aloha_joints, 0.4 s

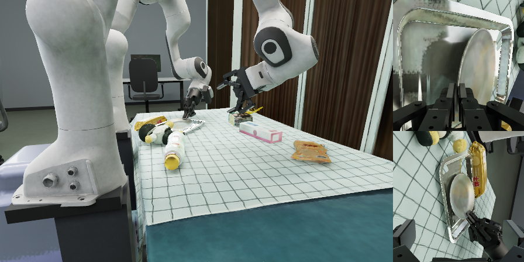R joints 2 23 10 -121 51 103 79, 412 22 159, -51 70 -49, -29 39 87, 85. L joints 26 28 -1 -130 -21 109 34, 328 317 40, -48 -61 -64, -39 -50 77, 4. Camera 105 -795 280, 23 94 -26, 97 -24 -1
[0.457, 0.492, -0.019, -2.261, -0.367, 1.909, 0.593, 0.04, 0.033, 0.404, 0.175, -2.118, 0.883, 1.799, 1.381, 1.00]

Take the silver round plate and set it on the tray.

[0.458, 0.499, -0.015, -2.250, -0.365, 1.903, 0.593, 0.29, 0.033, 0.404, 0.175, -2.117, 0.883, 1.798, 1.382, 1.00]
